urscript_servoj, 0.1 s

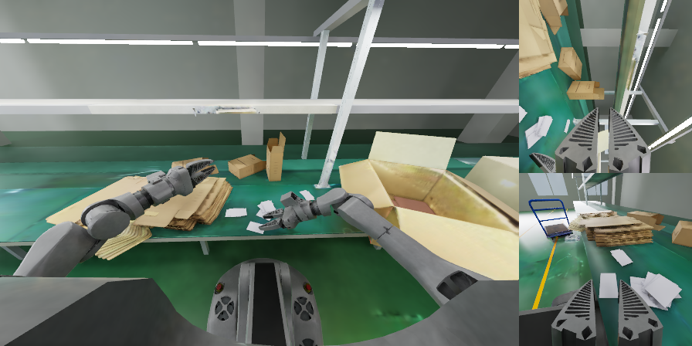R joints -73 -38 -24 -107 11 -34 54, 244 4 61, 24 77 -59, 95 -30 -1, 58. L joints 109 37 -23 -120 -141 30 15, 304 224 326, 85 -53 0, 0 0 100, 23. Base. Head 0 30. Camera -236 26 609, 86 0 -51, 0 -100 0
servoj([-1.2810, -0.6551, -0.4152, -1.8595, 0.1860, -0.5875, 0.9494]) # right
rq_move(131) # right
servoj([1.8984, 0.6486, -0.4040, -2.0948, -2.4566, 0.5168, 0.2563]) # left
rq_move(206) # left
set_base([0.000, 0.000, 0.0000])
set_head([0.0002, 0.5301])

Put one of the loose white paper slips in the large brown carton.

servoj([-1.2784, -0.6498, -0.4211, -1.8510, 0.1825, -0.5826, 0.9466]) # right
rq_move(128) # right
rq_move(203) # left
set_head([0.0000, 0.5273])
